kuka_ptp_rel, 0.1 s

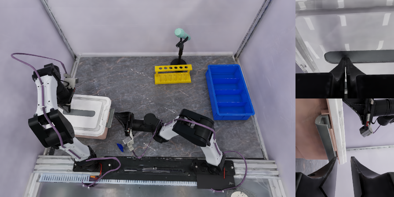R joints 63 118 48 72 -23 -87, 208 182 151, 7 100 5, 6 -5 100, 24. L joints 23 95 89 -83 0 29, 238 425 169, 2 0 -100, -11 -99 0, 0. Camera -154 -13 967, 50 4 -87, 3 -100 -4

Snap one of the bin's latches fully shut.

R: PTP_REL {A1 0.03, A2 -0.08, A3 0.13, A4 -0.19, A5 0.01, A6 -0.04}
R: GRIP(24.2)
L: PTP_REL {A1 0.10, A2 -0.33, A3 -0.35, A4 0.02, A5 0.01, A6 0.09}
